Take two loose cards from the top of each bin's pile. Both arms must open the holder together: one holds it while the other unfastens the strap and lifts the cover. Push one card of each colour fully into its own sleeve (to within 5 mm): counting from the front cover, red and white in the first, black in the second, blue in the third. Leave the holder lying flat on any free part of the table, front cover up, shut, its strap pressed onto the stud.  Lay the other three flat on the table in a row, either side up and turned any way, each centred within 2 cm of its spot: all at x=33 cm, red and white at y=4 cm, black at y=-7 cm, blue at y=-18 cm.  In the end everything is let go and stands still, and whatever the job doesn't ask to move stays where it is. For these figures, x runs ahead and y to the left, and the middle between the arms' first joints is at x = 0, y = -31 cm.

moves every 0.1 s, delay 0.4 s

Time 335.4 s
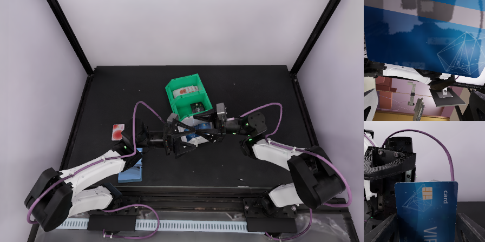C559 R504666348401487503503501600053 L507667336600496500496402519087

L500500508500497500500
L500500512501495500500
L501500513501495499500
L501500512501496499500
L500501512500497500500
L499501512
L498500512
L498503510
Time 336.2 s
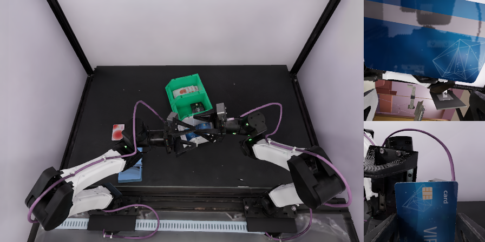C559 R504666348401487503503502600053 L508667338600496502496402518087

L498505506
L499504504
L498503503
L498504503
L498504503
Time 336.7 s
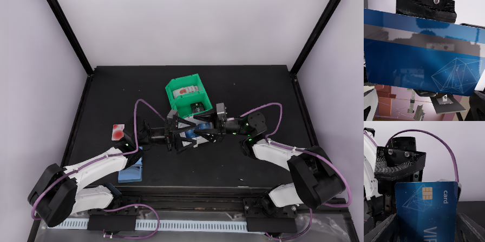C559 R504666348401487503503502600053 L508667341600496505495402518087

L498504503
L498504502
L499503501
L499503499
L500503498
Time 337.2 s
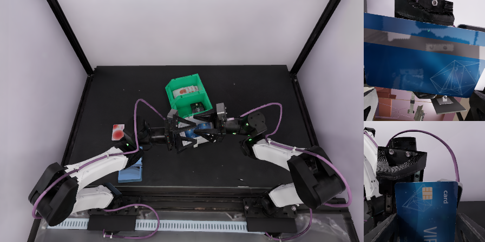C559 R504666348401487503503502600053 L508667341600495505495402517087

L500502498
L500503498
L500502499
L500502499
L500502499
L500502500
